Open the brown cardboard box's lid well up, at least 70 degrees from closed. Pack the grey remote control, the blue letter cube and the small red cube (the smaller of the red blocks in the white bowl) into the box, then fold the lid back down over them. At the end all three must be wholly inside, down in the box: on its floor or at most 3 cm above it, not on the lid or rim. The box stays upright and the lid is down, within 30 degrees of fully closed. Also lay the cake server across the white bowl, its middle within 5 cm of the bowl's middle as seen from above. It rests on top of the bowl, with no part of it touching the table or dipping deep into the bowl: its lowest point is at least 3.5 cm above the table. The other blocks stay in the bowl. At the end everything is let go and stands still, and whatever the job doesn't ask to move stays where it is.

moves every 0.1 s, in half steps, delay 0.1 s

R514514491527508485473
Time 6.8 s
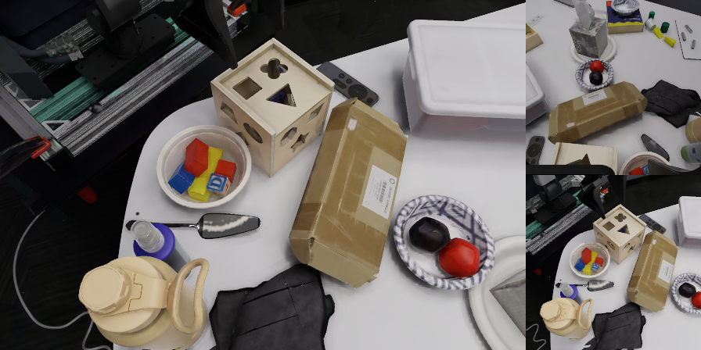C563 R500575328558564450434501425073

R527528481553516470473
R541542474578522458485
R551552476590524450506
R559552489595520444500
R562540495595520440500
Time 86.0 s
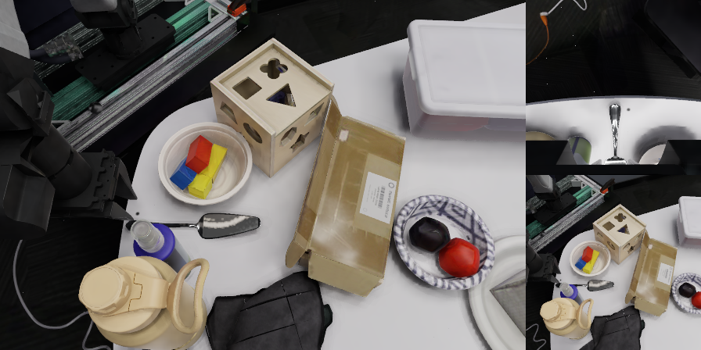C563 R452625299501600500501500600029

hold
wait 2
R502528500
R502554496
R502574496
R504578494
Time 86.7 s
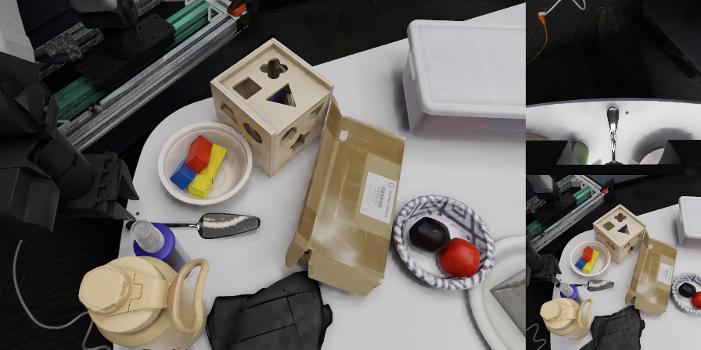C563 R452629299500600501501499600029

R504566490
R505552488
R505544484
R505540488
R504538494
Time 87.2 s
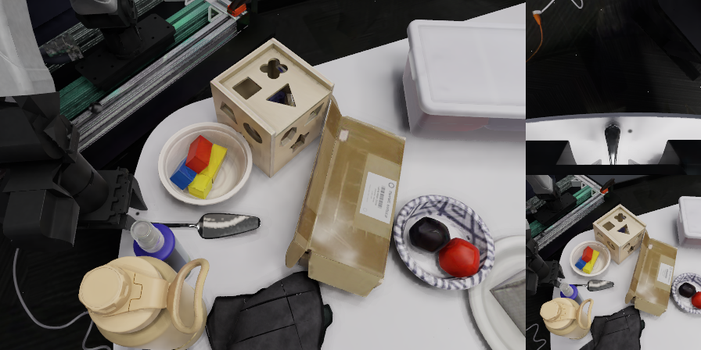C563 R452639299500600501501499600029

R504534496
R504530498
R504530498
R504530500
R504528502
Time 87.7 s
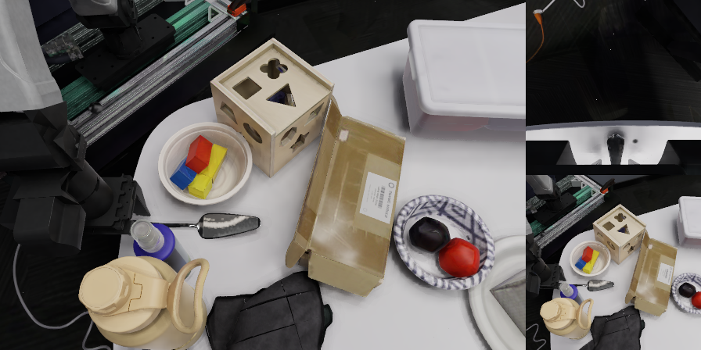C563 R452643299501600500501500600029

R504522502
R504518502
R504514500
R504514502
R504514504
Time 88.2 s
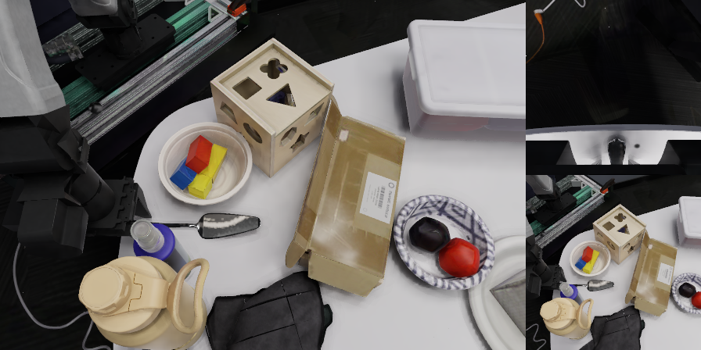C563 R452644298501600499501501600029

R504514504
R504512504
R502506502
R500506502
R500506502502500500471
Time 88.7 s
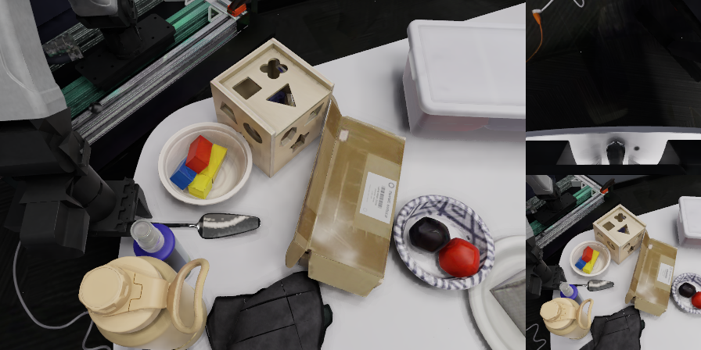C563 R452645299501600500501500600029

R502506502502500500471
R502508502504500500484
R500506502504500500487
R500506502504500500487
R500506502502500500487
R500506502
R500506502
R500506502
R502506504
R500506502
R500506502
R500506502
R502506502
R500494502502504500490
R500482502502506500490
R500466504502522500490
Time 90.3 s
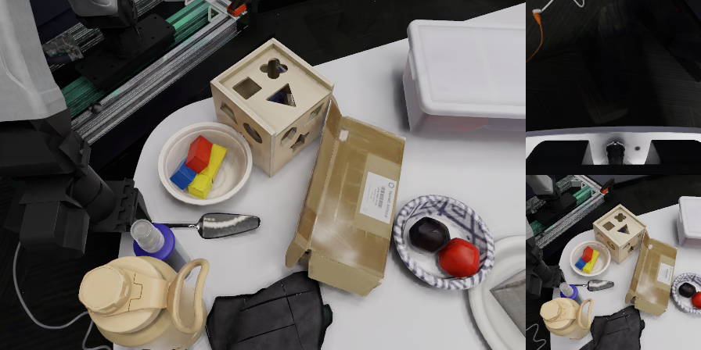C563 R452645298501600500501500600014

R500448504502534500490
R500414504500530500490
R502382502498520500490
R502362498494510500490
R504354494492506500490
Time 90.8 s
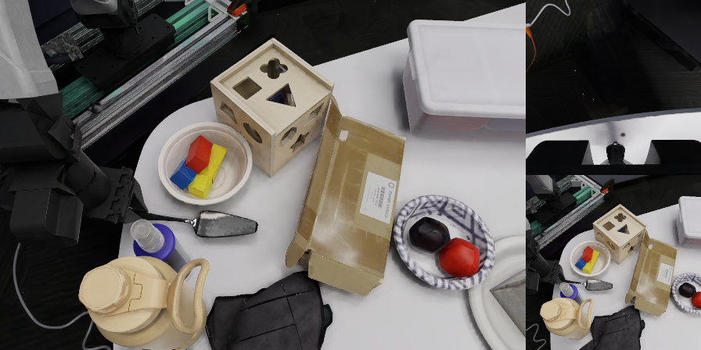C563 R452638301500600504514496599014

R504392500
R504432510
R503464514
R504474510
R504474502
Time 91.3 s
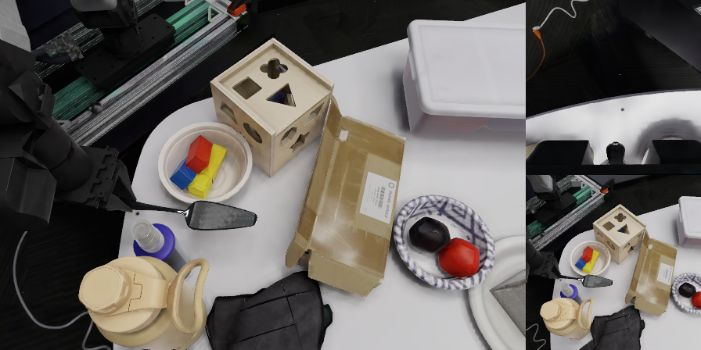C563 R452625300500600502516498599014

R504474498
R504474494
R504476492494498500490
R504482490
R502492494
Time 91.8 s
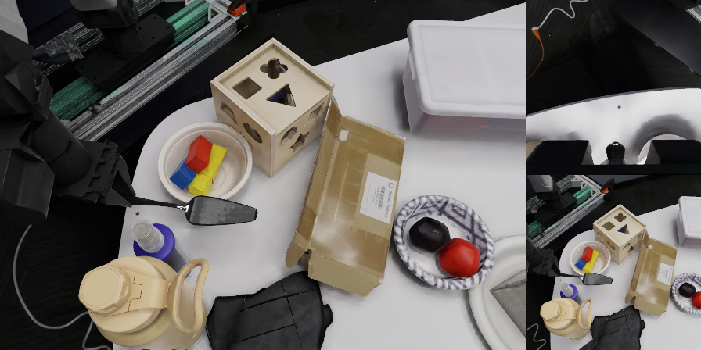C563 R452622301500600502516498599014

hold
hold
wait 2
R509502528502488502490
R518502555502478506490
R521504565502474506490
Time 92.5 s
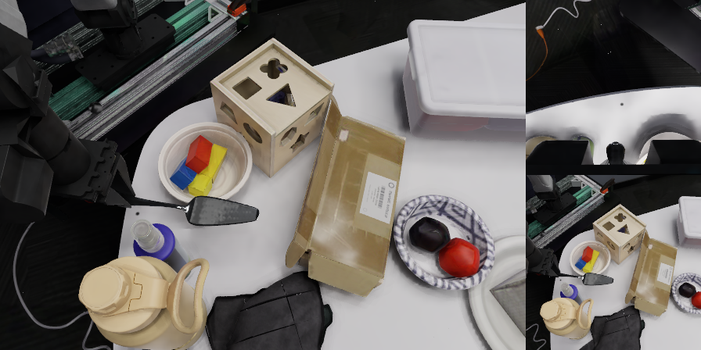C563 R453621301499600501515499599014

R519514565502472506490
R514524553502476506490
R506528540502480506490
R503532522502486504490
R500532506498492502490
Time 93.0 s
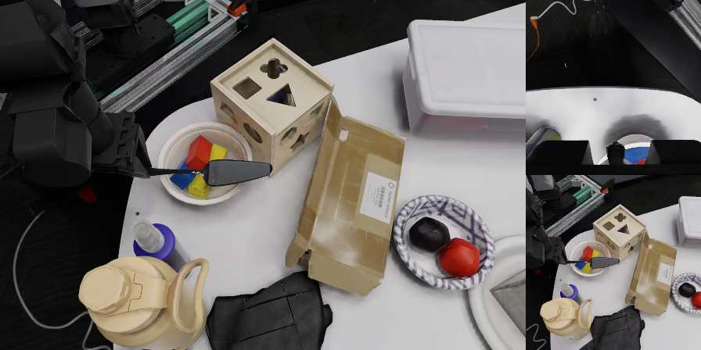C563 R457622313496600502500498600014

R498534500
R498536502
R500530502
R500530500
R500532502
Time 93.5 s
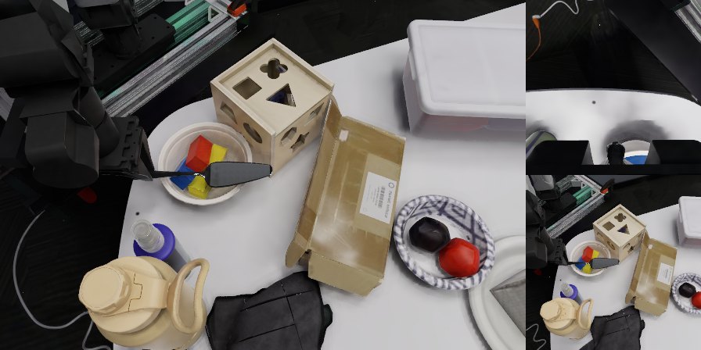C563 R457626312496600500499500600014

R498536504
R498536508
R498532508506496502490
R498530508506498502490
R498528508506498502490
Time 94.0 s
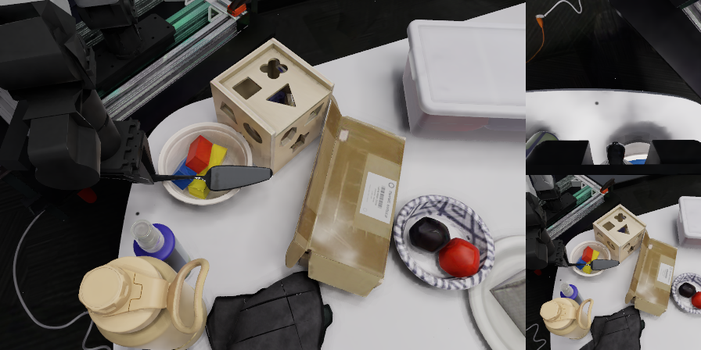C563 R457627312496600498499502600014

R498526510506498502490
R500526510508498502490
R500524510506498500490
R500514506
R500504504
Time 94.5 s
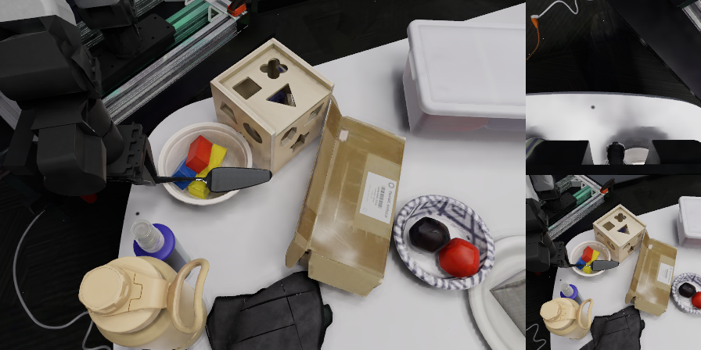C563 R457630313495600501498499600014

hold
hold
R500500502502500500514
R498500502502500500511
R498498502502500500511
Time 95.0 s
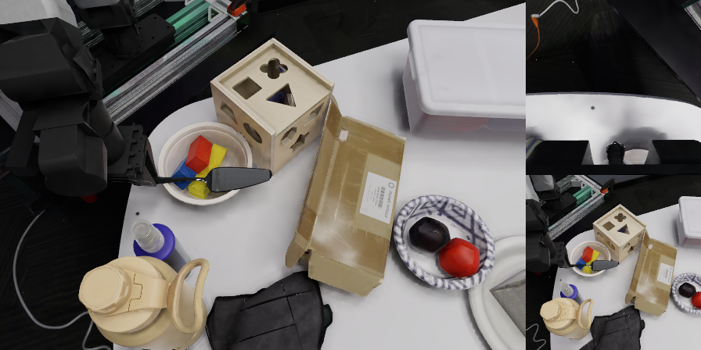C563 R457630313495600500498500600021

hold
hold
hold
hold
R500478498
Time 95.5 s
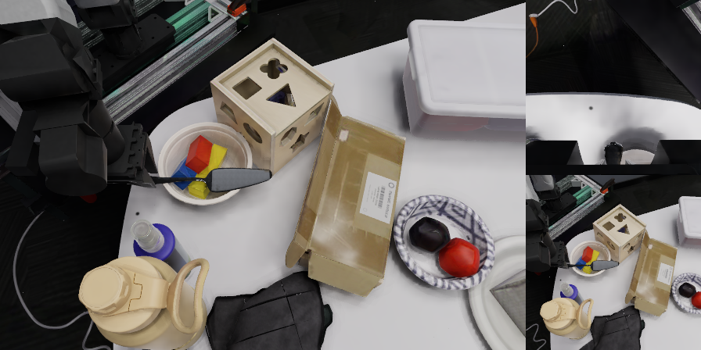C563 R457631313495600501497499600023

R500458496
R502428492
R502404490
R500386492494500500500
R500378500
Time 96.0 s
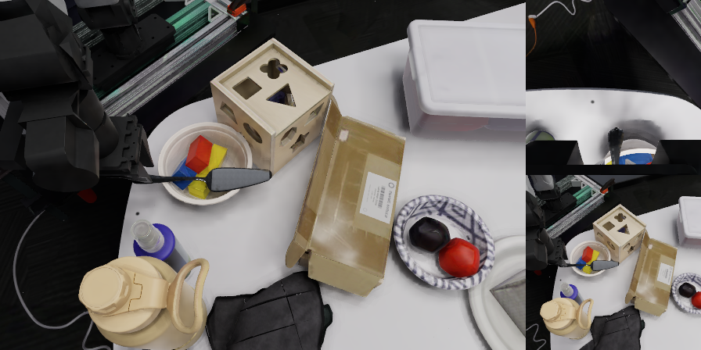C563 R457622312495600503497497600023

R498412506
R497450514
R495480516
R498488510
R500488502
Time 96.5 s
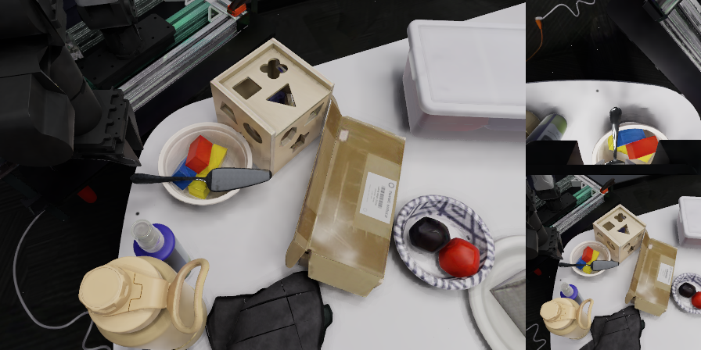C563 R457611313495600503497497600023

R500488498
R500488496
R500488496
R502490496
R502494496
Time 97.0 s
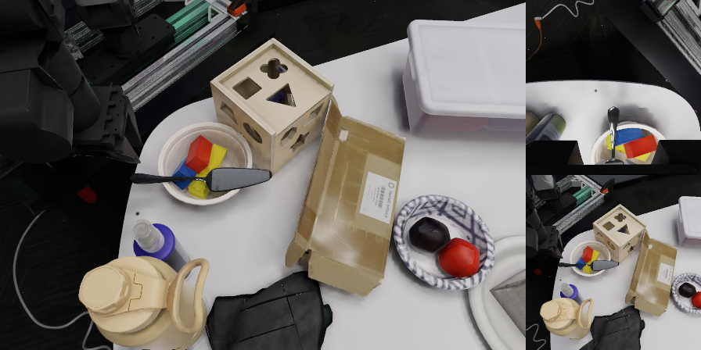C563 R457610313495600502497498600023

R500498496
hold
hold
hold
hold
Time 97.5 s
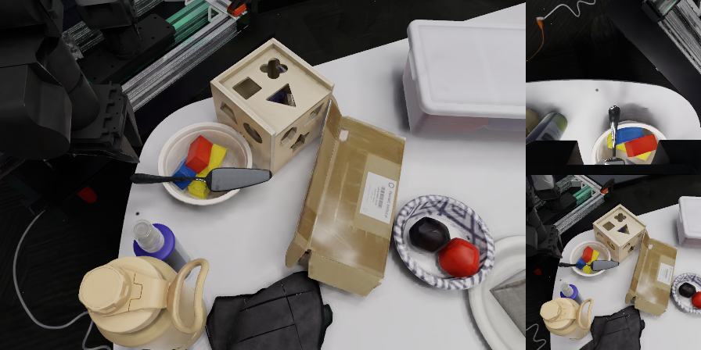C563 R457609313495600502497498600023

hold
hold
hold
hold
hold
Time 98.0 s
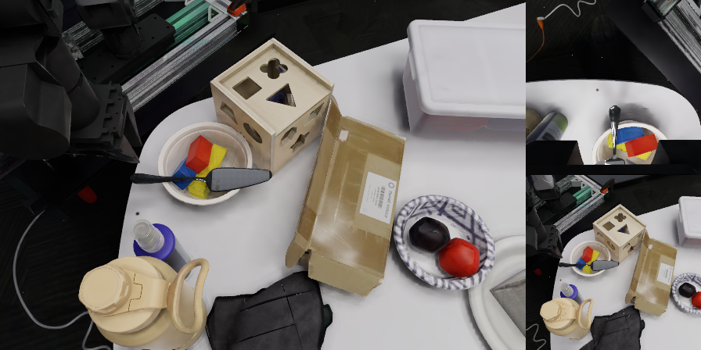C563 R457609313495600501497498600023

hold
hold
hold
hold
hold
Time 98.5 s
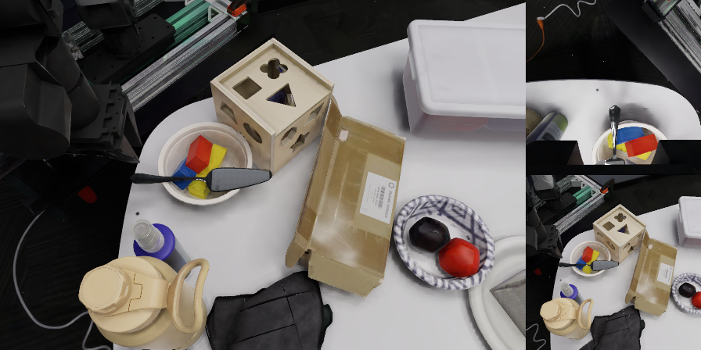C563 R457609313495600501497498600023

done
